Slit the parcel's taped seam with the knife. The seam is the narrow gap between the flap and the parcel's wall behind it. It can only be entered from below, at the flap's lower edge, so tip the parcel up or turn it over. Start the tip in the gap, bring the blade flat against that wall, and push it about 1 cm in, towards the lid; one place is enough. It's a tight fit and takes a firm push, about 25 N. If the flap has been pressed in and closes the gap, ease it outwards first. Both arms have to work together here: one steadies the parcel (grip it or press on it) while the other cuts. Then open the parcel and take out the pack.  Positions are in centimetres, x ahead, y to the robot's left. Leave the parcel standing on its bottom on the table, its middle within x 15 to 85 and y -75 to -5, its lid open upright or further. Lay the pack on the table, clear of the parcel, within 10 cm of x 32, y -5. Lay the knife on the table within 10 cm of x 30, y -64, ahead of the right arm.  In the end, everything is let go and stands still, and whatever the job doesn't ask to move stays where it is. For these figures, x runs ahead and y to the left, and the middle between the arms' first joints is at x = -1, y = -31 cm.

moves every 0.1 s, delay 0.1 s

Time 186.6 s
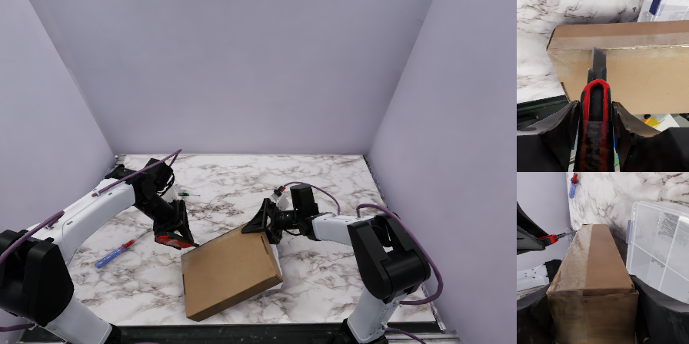C546 R493678359410541517543590508059 L450670346540591504588460525032

L498500497
L499501497
L499501497
L499501497
L499501497
L500501497
L501500496499501500490
L502500496
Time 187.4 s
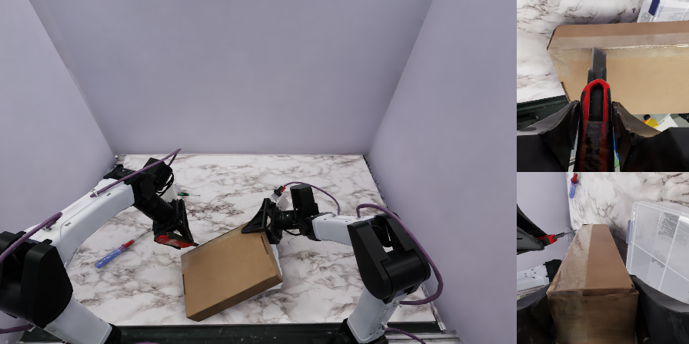C546 R493678359410541517543590508059 L450670346540592505588460525032

L502500496
L502501497
L502501497
L502502497
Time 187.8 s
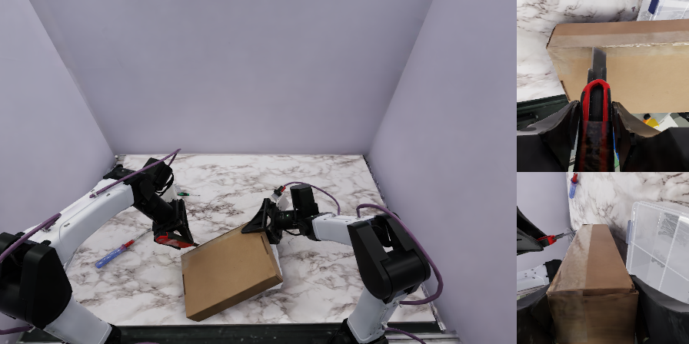C546 R493678359410541517543590508059 L450669345540591505588460525032

L502502497
L501502498
hold
hold
hold
hold
L498500501
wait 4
L499500501
L498500502500499500490
L499500502
L499500502
L499500502
L499500502
L499500502
L499500502
L499500502
hold
hold
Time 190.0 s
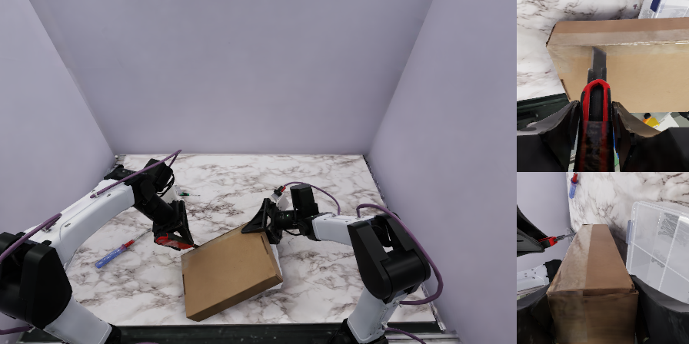C546 R493678359410541517543590508059 L450670345540592504588460525032

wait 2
L500501501
L499501502
L499501502
L500502501
L500502501
L501502501
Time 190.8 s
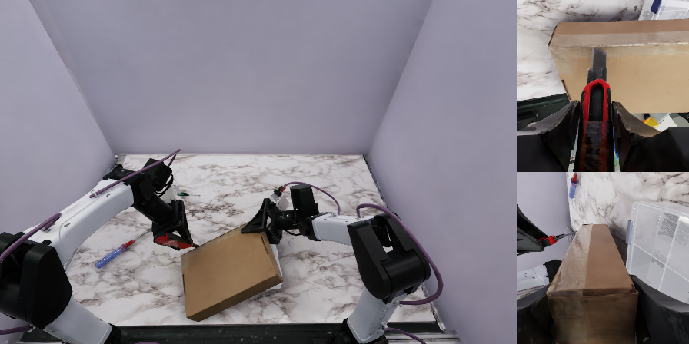C546 R493678359410541517543590508059 L449670345540592504588460526032

L501502501
L500502501
hold
hold
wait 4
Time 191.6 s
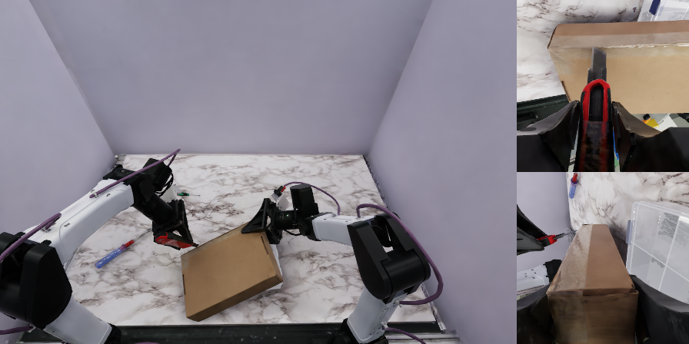C546 R493678359410541517543590508059 L449670345540592505588460526032

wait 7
L500500499
L500501498
L500501498
hold
L501498500
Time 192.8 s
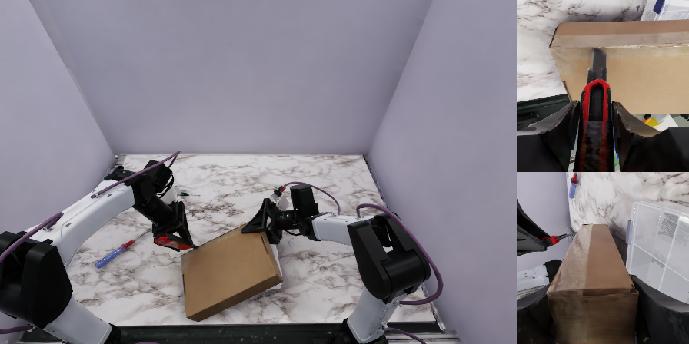C546 R493678359410541517543590508059 L449671345540592503588461526032

L501498500
L501498500
L501498500
L501498500
L501498500
L501498500
L501498500
L501498500
L501498501
L500498501
L500500504497502500490
L501502507494503500490
L500502511491505499490
L499503514488507498490
L498503515487507497490
